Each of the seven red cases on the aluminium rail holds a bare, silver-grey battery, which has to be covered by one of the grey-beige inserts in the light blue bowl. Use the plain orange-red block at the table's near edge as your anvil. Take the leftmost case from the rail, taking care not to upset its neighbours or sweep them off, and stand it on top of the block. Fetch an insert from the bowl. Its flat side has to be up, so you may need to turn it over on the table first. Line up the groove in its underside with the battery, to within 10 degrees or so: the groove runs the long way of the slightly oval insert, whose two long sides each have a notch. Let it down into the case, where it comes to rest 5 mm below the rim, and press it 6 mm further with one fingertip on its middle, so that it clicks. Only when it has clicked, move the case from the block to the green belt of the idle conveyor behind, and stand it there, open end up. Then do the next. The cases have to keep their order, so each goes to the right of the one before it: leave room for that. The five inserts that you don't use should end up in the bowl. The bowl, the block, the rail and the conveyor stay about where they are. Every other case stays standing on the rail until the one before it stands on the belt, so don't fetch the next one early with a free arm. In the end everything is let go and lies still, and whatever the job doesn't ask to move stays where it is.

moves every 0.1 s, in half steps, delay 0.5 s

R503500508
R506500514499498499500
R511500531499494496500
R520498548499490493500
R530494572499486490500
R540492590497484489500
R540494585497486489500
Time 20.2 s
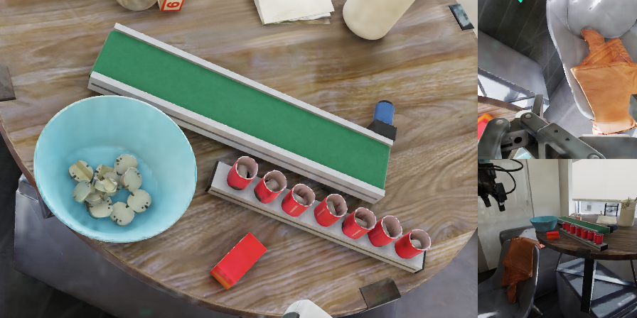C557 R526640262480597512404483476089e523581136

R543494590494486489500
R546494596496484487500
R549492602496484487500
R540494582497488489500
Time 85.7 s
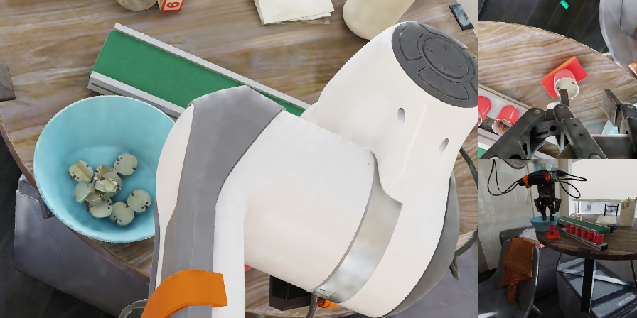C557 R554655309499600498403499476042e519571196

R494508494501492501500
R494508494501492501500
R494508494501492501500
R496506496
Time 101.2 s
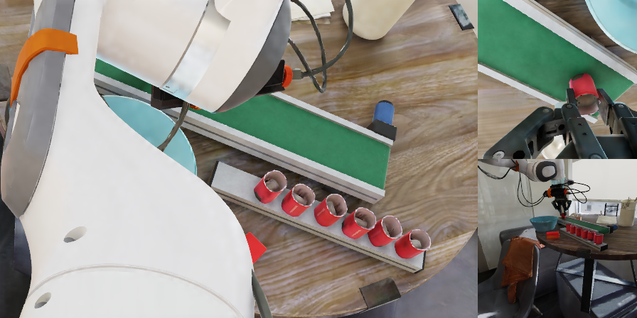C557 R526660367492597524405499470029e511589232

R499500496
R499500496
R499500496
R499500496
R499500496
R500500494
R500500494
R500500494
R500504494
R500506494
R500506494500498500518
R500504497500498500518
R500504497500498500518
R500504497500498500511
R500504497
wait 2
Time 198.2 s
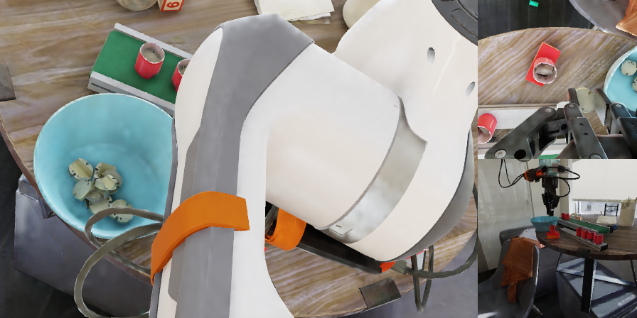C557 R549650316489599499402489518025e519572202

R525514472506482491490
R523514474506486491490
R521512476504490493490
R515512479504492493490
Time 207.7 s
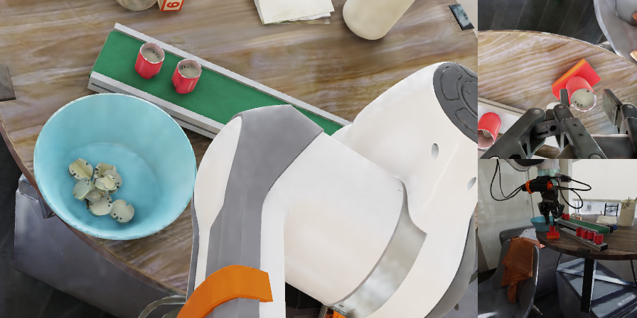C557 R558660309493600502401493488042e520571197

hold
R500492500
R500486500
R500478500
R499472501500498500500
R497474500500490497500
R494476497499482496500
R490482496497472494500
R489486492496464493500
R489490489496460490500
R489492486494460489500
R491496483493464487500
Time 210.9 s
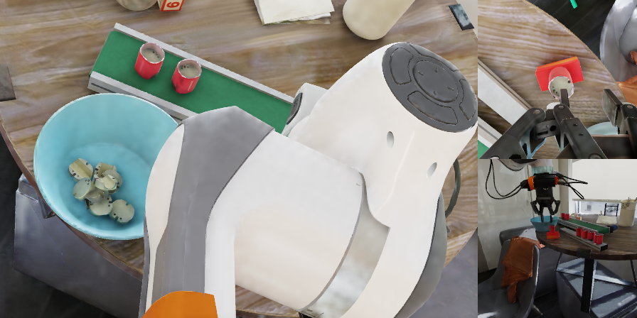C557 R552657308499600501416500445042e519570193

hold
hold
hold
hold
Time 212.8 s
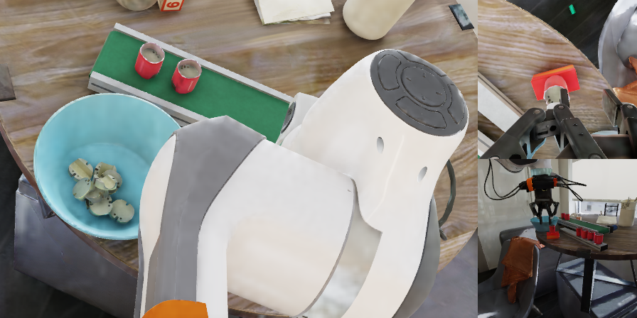C557 R552659306500600499416499446042e519570193

hold
hold
hold
R500504500
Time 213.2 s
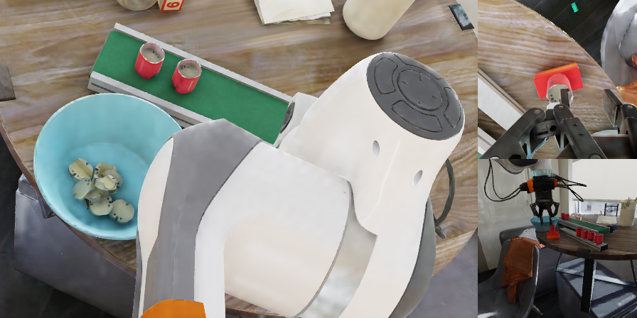C557 R553660307500600500416500446042e519570193

R500510500
R500514500
R500516500
R499516499
R499514499
R499514499
R500514497
R499514496
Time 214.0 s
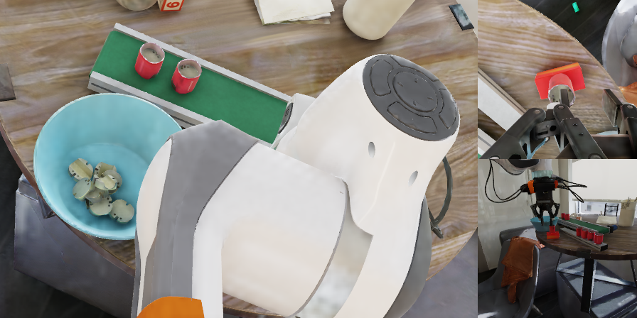C557 R553661308501600500416501446042e519570194

R499512496
R499512496
R499508499
R499506499
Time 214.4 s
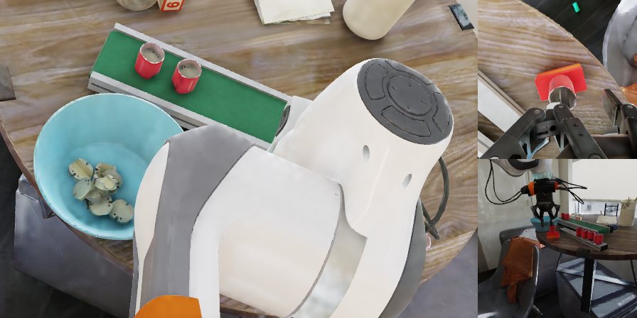C557 R553662308501600500416501446042e519570194

R499504499
R499504499
R499504499
R499504499
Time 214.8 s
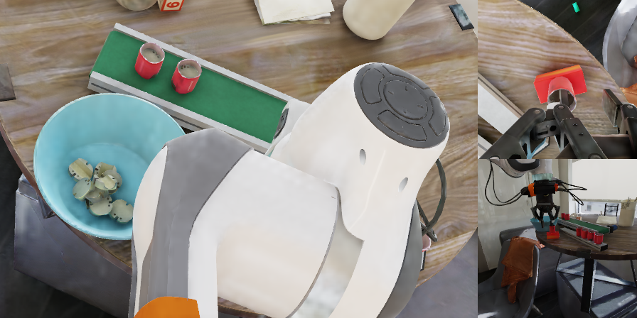C557 R553663308501600500416501446042e519570194

R499504499
R499504499
R499504499
hold
R499498499
R499492499
R499480499
R499468499
R499458499
R499448499
R501450499503500506512
R501454499509500508512
R508462500516500515510
R511470503523500520500
R516478504526500520500
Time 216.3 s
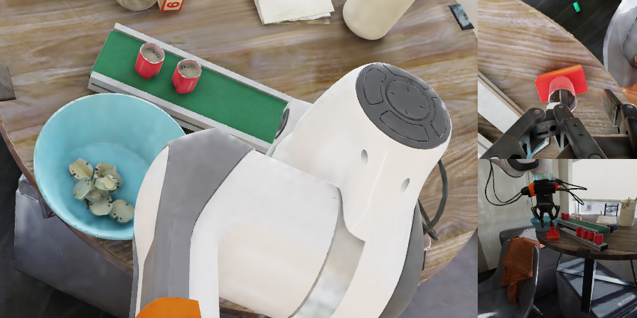C557 R553662308501600501416501446042e519570194

R514486503527500518500
R508490503524500515500
R503490503521500513500
R496496504516500510500
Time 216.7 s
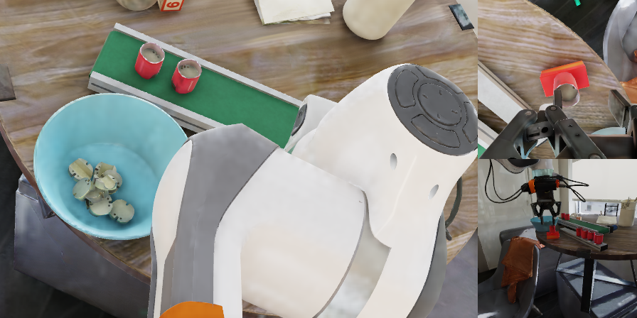C557 R555659309496600506416500446054e520570192

R492500506510498507500
R487504504506498506500
R487504507504498504500
R489502509
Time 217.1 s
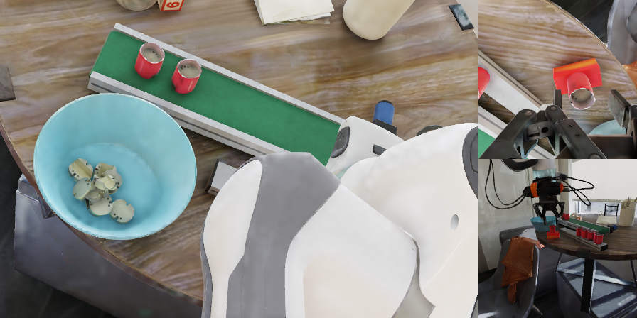C557 R559660310489598517416500446054e521570190

R489502511
R490504513
R490502513
R489502514
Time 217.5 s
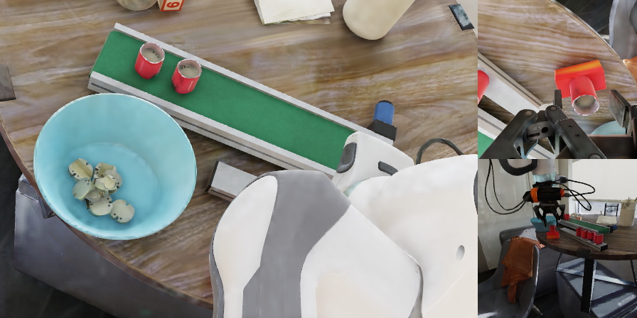C557 R559663309487597520416500446054e521570189

R490496513
R489492511
R489488511
R489486511
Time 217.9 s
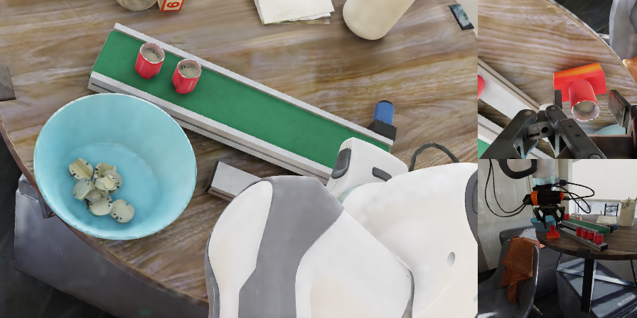C557 R559665310487597520416500446054e521570190

R489486511
R489486511
R490488510
R493488507
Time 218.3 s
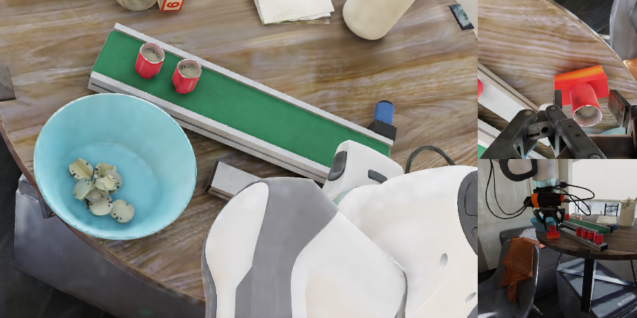C557 R559666310487597520416500446054e521570190

R497490506
R500492503
R500494500
hold
hold
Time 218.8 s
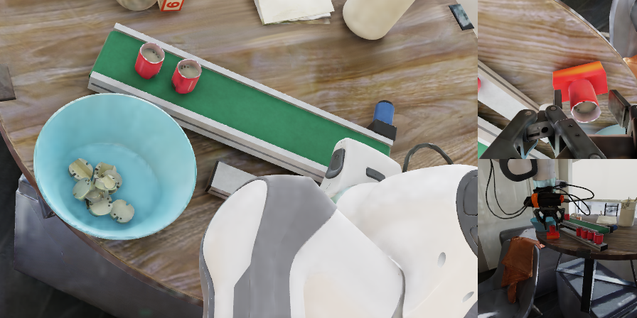C557 R557666311486597521416500445054e521570190

hold
hold
hold
hold
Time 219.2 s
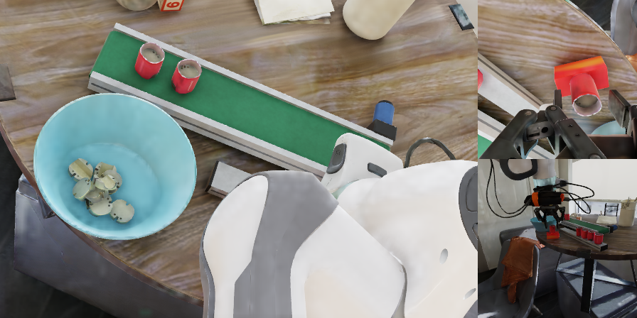C557 R558664312486597522416500445054e521570190

hold
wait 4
R500500500500502500460
R500500500500502500460
R500500500500502500460
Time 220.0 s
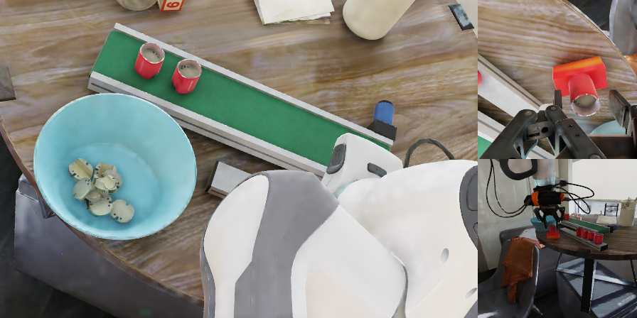C557 R557664311485597521416500445054e521570190

R500500500500502500460
R500502500500502500469
R500502500500502500471
R500502500500502500471
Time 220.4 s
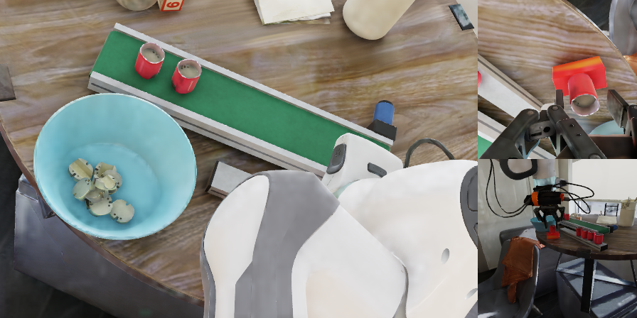C557 R557664311485597521416499445041e521570190

R500502500500502500471
R500502500
R500502500
R500502500
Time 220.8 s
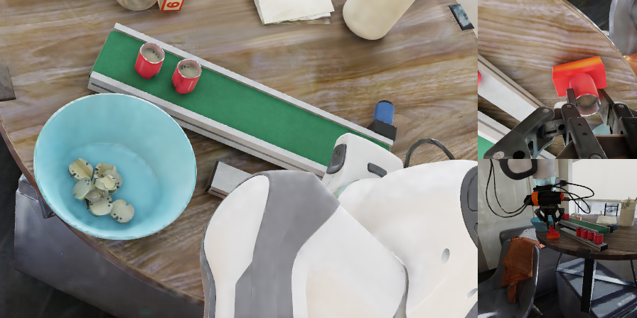C557 R557664311485597521416499445029e521570190

R500502500
R500494500
R500486500
R500474503
R500460506
R496452527499494499490
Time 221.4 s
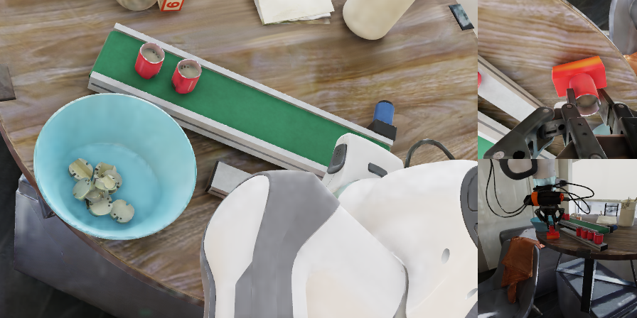C557 R557664311485597521416499446029e521570190

R495448545499490499490
R490454569499488499490
R489464591497488497490
R489478596497488497490
R489490605496486499490
R489496610496486499490
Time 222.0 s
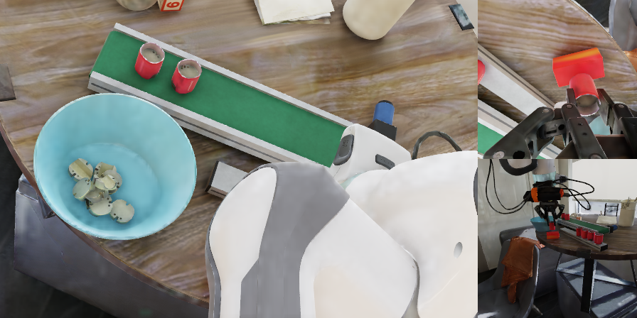C557 R556658313485596523416500445029e521570191

R491496612496484499490
R491498615497484497490
R491500617497484497490
R493504603497484497490
